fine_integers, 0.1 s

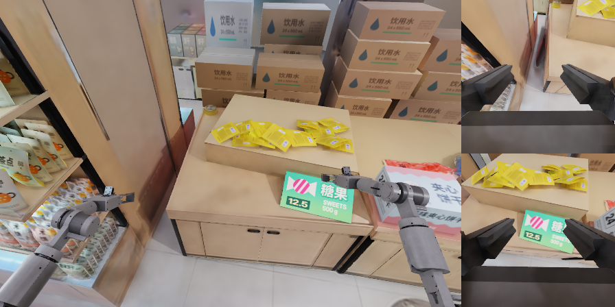R 754 -457 394, 76 0 -66, -1 -100 -2, 74. L 698 470 340, 74 -2 -67, -2 -100 1, 74. Base. Camera 103 -1 1128, 74 0 -67, 0 -100 0
75370,-45683,39390,-28478,285,-12993,7420,69764,47031,33951,28562,-172,12734,7420,0,0,0

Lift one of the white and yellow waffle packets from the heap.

75385,-45688,39407,-28486,291,-12985,7420,69760,47017,33947,28564,-164,12725,7420,984,-135,-27
